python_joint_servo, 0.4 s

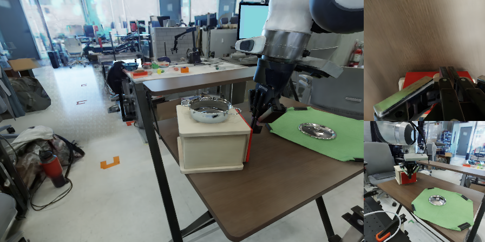R joints -22 38 33 -117 -30 151 -43, 581 145 72, 3 10 -99, -96 28 0, 7. Camera 270 452 300, 84 -30 -46, -35 -94 -2
arm.servo_j([-0.386, 0.669, 0.580, -2.047, -0.525, 2.628, -0.745])
arm.gripper.move(0.007)

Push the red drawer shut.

arm.servo_j([-0.310, 0.727, 0.541, -1.965, -0.549, 2.597, -0.701])
